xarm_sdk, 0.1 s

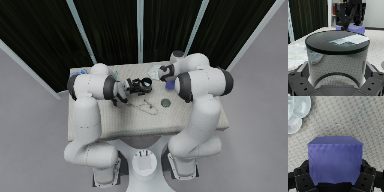R 538 -258 75, 0 0 -100, -39 -92 0, 64. L 529 -62 73, 29 -94 -19, -96 -29 0, 81. Camera -130 -4 1166, 46 -2 -89, -8 -100 -2
right.set_servo_cartesian([537.6, -257.5, 75.0, -179.9, 0.0, -22.8])
right.set_gripper_position(638)
left.set_servo_cartesian([528.9, -61.5, 73.5, 179.3, -78.8, -72.2])
left.set_gripper_position(812)

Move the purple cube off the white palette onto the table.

right.set_servo_cartesian([539.9, -257.5, 74.2, -179.9, 0.1, -22.8])
right.set_gripper_position(233)
left.set_servo_cartesian([529.5, -62.7, 70.7, 178.3, -78.7, -71.4])
left.set_gripper_position(416)
